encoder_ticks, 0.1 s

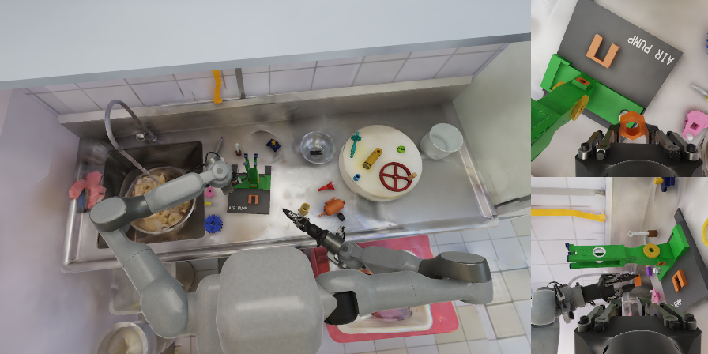R joints -57 -6 -42 131 140 12 -42, 311 -130 194, 68 72 -16, -11 -11 -99, 24. L joints -25 -52 71 -102 19 0 70, 487 94 111, 20 -6 -98, -37 92 -13, 34. Camera 75 -44 1285, 34 -2 -94, -10 -100 -2
1402,1979,1566,3534,3646,2185,1565,24,1763,1451,2857,892,2264,2045,2844,34

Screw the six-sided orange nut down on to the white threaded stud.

1395,1964,1555,3531,3657,2193,1547,23,1763,1371,2904,957,2334,1955,2845,0
